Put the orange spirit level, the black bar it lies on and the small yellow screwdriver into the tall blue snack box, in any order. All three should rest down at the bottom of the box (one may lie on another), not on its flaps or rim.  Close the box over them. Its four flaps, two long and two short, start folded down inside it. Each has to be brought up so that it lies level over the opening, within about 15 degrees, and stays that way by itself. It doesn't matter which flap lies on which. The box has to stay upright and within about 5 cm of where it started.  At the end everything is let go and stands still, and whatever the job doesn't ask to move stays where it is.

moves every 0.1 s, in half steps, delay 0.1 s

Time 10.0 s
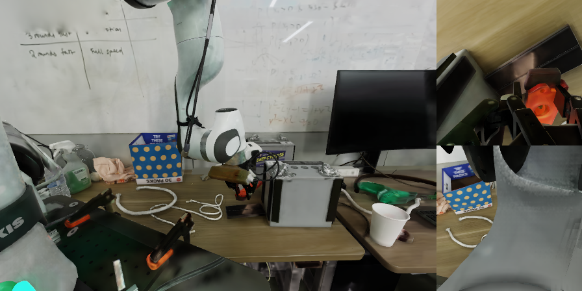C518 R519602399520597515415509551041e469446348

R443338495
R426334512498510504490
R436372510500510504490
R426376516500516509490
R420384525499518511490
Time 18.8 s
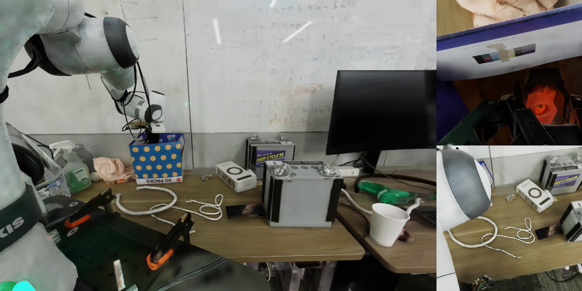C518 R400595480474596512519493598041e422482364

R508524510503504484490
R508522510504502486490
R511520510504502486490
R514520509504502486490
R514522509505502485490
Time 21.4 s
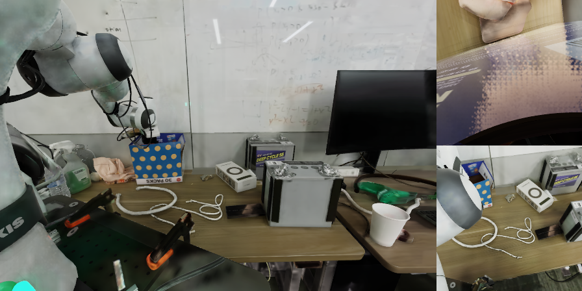C518 R401602481489598514519488597041e417490363

R500500500500500500511
R501500498500500500506
hold
hold
hold
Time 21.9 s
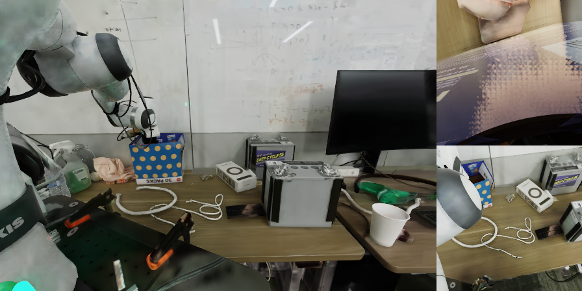C518 R401602481489598514520488597051e417490363

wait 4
R501480494
R502460492
R503440488
R503422484500498500500
R506400478497498503500
R512384470492496507500
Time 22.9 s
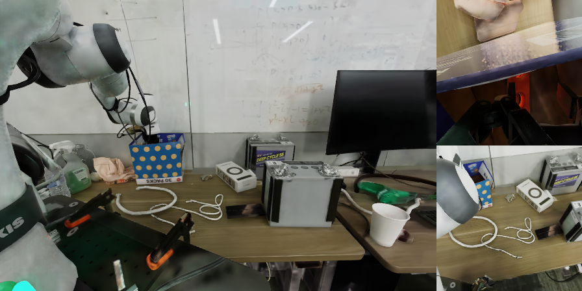C518 R403595483490598517521486597051e417482363

R516374466489496510500
R521370459485496513500
R527362451486492507500
R532354444487486500500
R550358439489484495500
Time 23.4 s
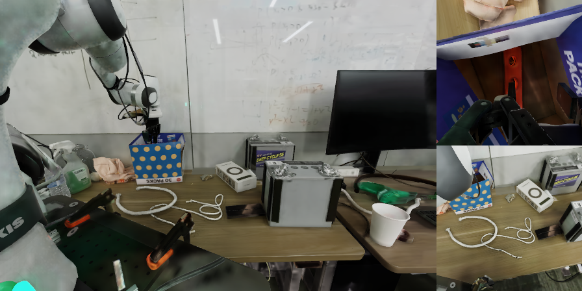C518 R407573481487598514520489597051e418464361

R571364434488482488500
R589400436489486486512
R598432440490488489512
R600458445492492490509
R602474452492492490510
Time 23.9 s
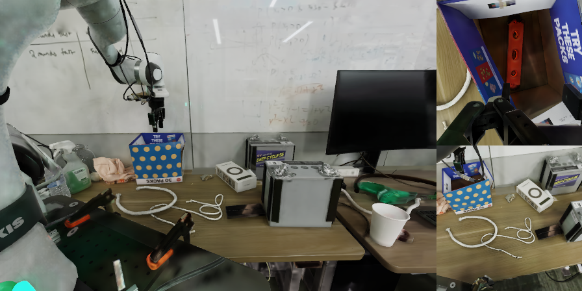C518 R422556476493599510513491599063e421449357

R602478457492492490509
R600476460493492490507
R570476468494494495500
R569476466494494495509
R573476461494494493509
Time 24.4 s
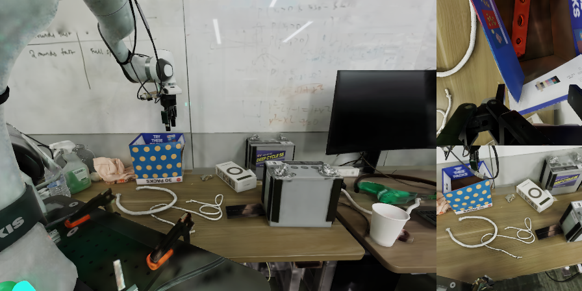C518 R438555472499600508510492599075e425445356

R586478456493494490507
R591482447495494491506
R591486441495494491506
R591488437495494491505
R584494429498492490500
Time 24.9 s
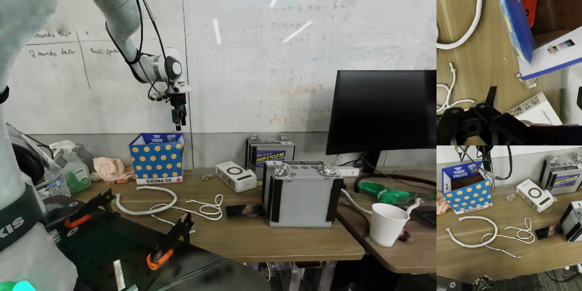C518 R454555465505600505508495600088e428441355

R577498423498492490500
R571502418498492490500
R563506412497494492500
R558508408497494492500
R553510405500494491500
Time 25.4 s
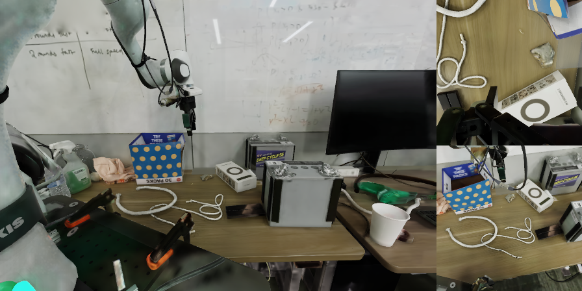C518 R468560453511599504505496600088e429436352

R536500428501494494500
R534500427499494493500
R535500424499494493500
R543504416500494491500
R536498433499496493500
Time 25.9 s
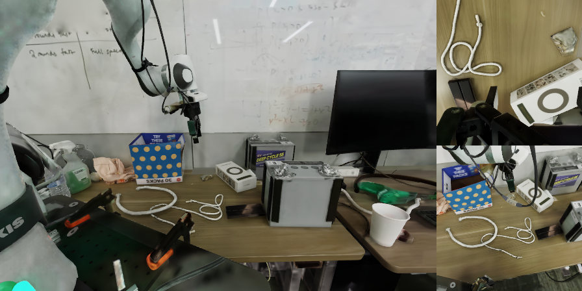C518 R475565441516599503503496600088e430432349

R537500429499494493500
R540500428499494493500
R546504420500494491500
R534498436499496493500
R536500433499496493500
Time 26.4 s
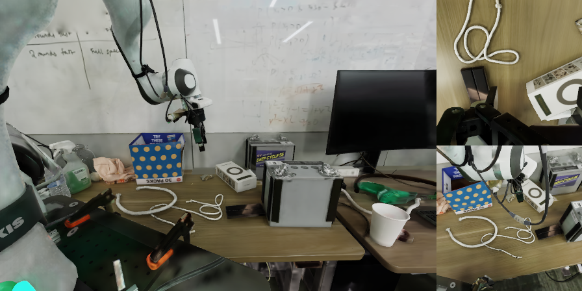C518 R483569429521598503502497600088e430430347

R538500432499494493500
R547504423499494493500
R537498440501494494500
R539504439499494493500
R541512440499494493500
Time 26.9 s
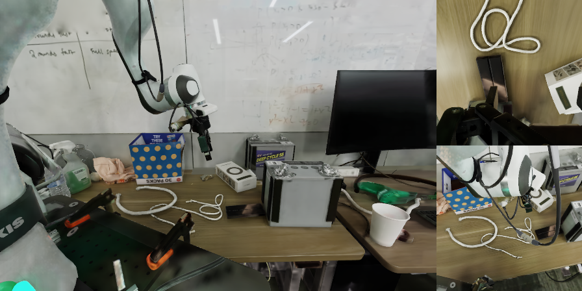C518 R489574418525597502500498600088e431429347

R548520434500494491500
R554536435499494488500
R560552442499494488500
R561564449498494486500
R561576464498494486500
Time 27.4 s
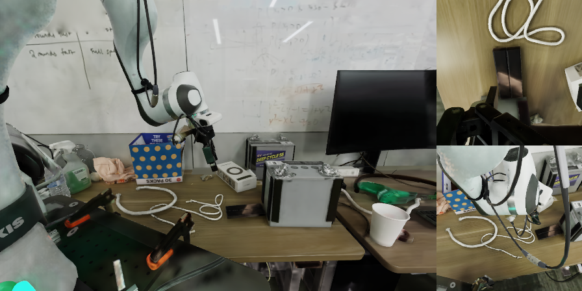C518 R496581406530595502498498600088e432433349

R555584477500494487500
R551590486499494488500
R550594497499494488500
R552596507500496487500
R551594515501496487500
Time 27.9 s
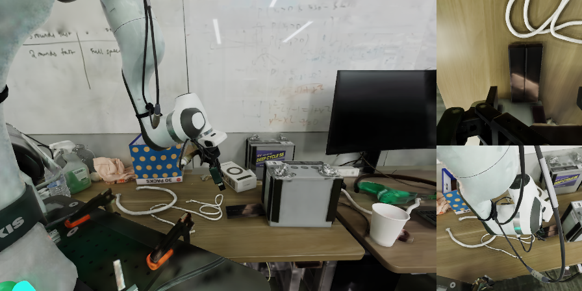C518 R502597399536593502494500600088e433445357

R543572518502498490500
R540564519502500490500
R537552520502502492500
R535546520503502493500
R533540520503502493500
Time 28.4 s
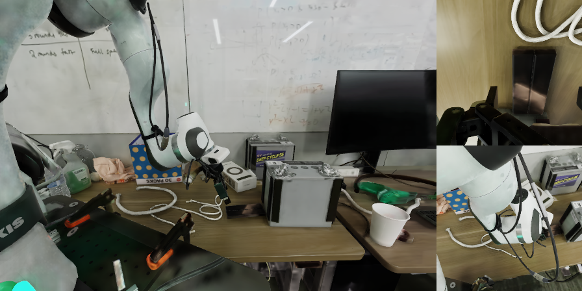C518 R506609399540592502492502600088e433458362

R529534518505502494500
R528528515504502495500
R526524514504504495500
R526520514504504495500
R526520516503504495500
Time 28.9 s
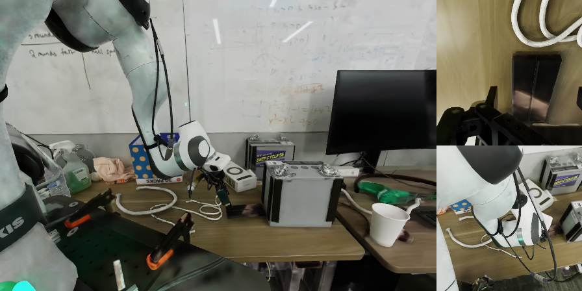C518 R507615399542591502491501600088e433464363

R524520515503502495500
R522514515503502495500
R522508515504502495500
R520502514503504497500
R519498516
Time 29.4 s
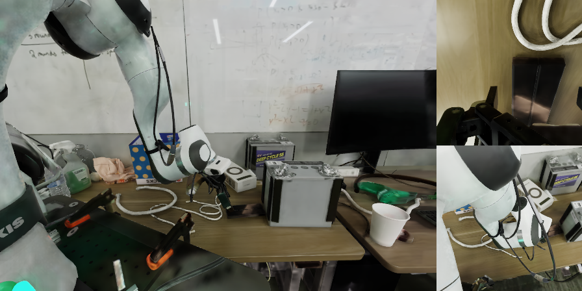C518 R508617399543590503491501600088e433467364

R517496515
R518498513
R515498509
R514500504
R511500501
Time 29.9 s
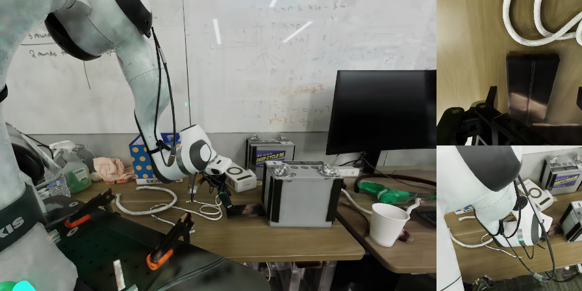C518 R510617401543590504493499600088e434468364

R505500498
hold
hold
hold
hold
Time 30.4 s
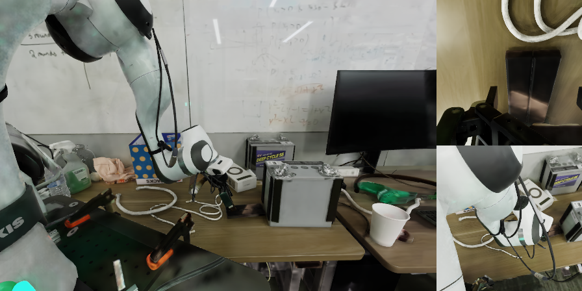C518 R511617401543590503493500600088e434468364

hold
hold
hold
hold
hold
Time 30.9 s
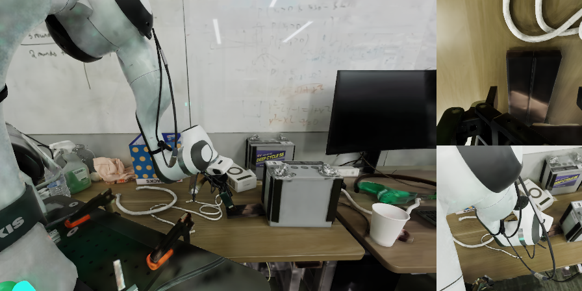C518 R511617401543590503492500600088e434469364

hold
R495518496500496500500
R491536491500494500500
R493536492500494500500
R493532497
R498540504
R498550508505496498500
R498544508505496498500
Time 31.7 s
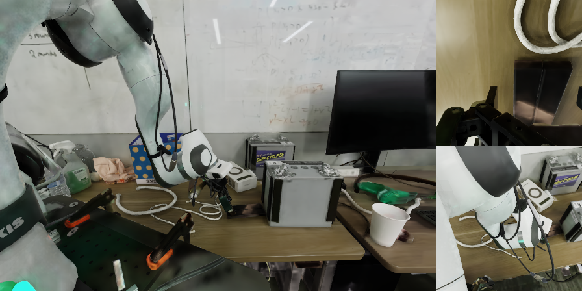C518 R510622399543590502490503600088e434472365

R500536509507498499500
R500524509507498499500
R500516509506500501500
R498512510506500501460
R498510508506500501460
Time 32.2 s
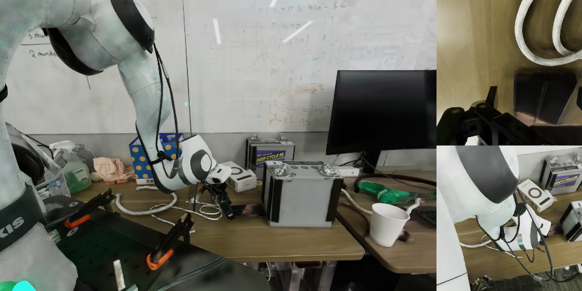C518 R510625399544590502489503599085e434476365

R499510506506500501460
R501510503504502502460
R501508498502502501460
R501506498502502501460
R499506497502502501460
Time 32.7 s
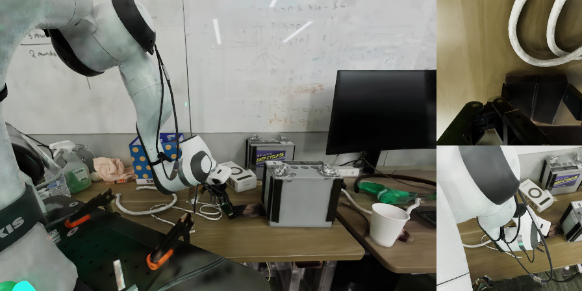C518 R510626400544590505489501599064e434476365

R499506497500502500460
R499506497
R499506497
R499506497
R499506497
R493486497
R485466495
R477420494
R468374494
R461330493
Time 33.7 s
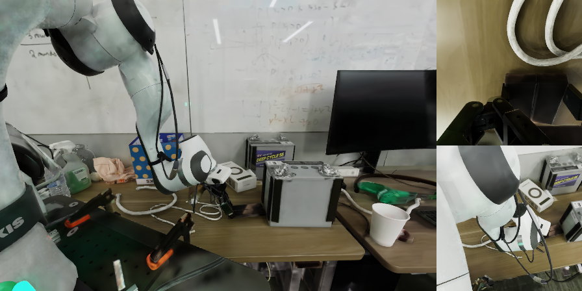C518 R509623401544590505489499599064e433473364

R465346490
R458336481
R450334479493500506490
R459368474491500505490
R449358481491498505490
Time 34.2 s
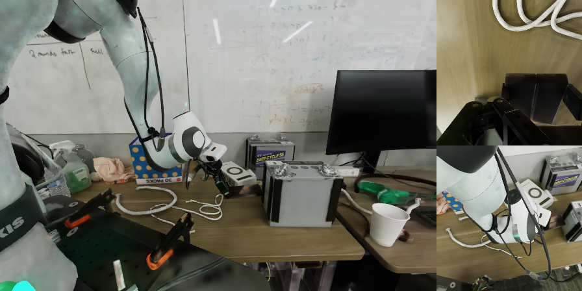C518 R505600405545589507490497599064e426455360

R435354494493500510490
R421344508495502515490
R430374503497502516490
R420376511497502521490
R415380516498502523490
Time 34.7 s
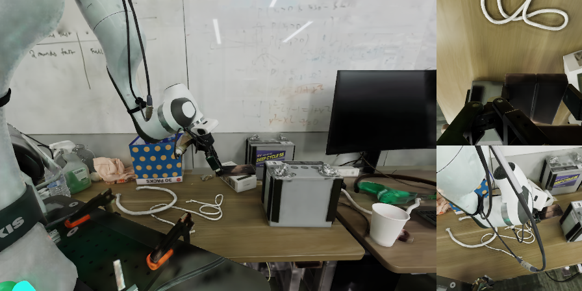C518 R496580411542591507493495600064e420438351

R408372528498502523490
R398364539500502524490
R391362549499504526490
R390364552501506527490
R388372556501506527490
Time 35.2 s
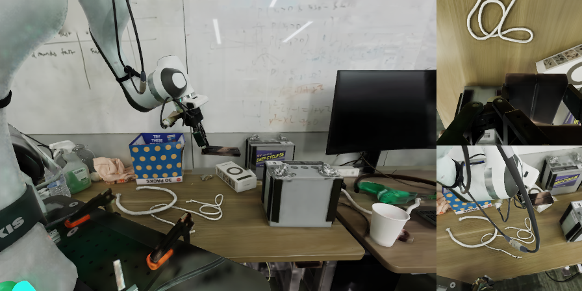C518 R481560422532594508496493600064e418425341

R388380556502508525490
R398402549501506522490
R407420543501506522490
R414436537500506520490
R434454522499504517490
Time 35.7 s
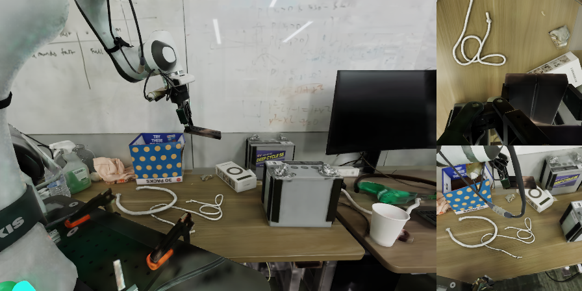C518 R464545436521597511500488599064e418419335

R431460525499504517490
R427462530500506520490
R419460537499506522490
R436466530499506517490
R436470534499504517490
